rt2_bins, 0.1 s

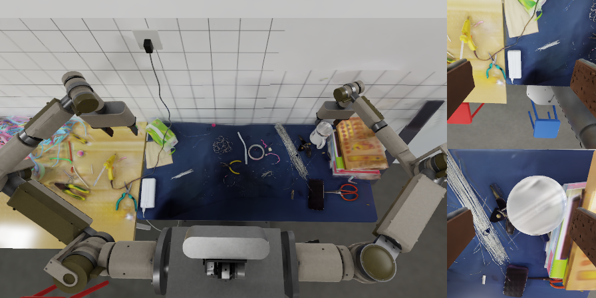R 603 -491 198, 1 1 -100, 1 -100 -1, 84. L 420 379 466, 1 -1 -100, 5 -100 1, 84. Camera 42 -3 1260, 37 1 -93, 1 -100 -1

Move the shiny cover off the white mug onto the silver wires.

0 127 128 127 128 128 128 0 128 128 128 128 128 128 0
